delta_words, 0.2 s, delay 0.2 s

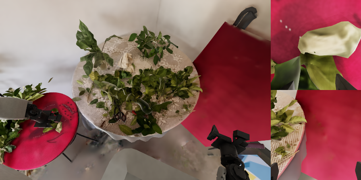R 437 598 157, 39 34 85, 91 -1 -41, 89. L -537 789 255, 4 100 0, 0 0 -100, 44. Base. Head 24 56. Camera 843, 1 84 55, 100 -1 0

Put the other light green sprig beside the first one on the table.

R right 0 tipaway 0 L left 5 down 25 away 4 tipaway 0 close 3 B500500500
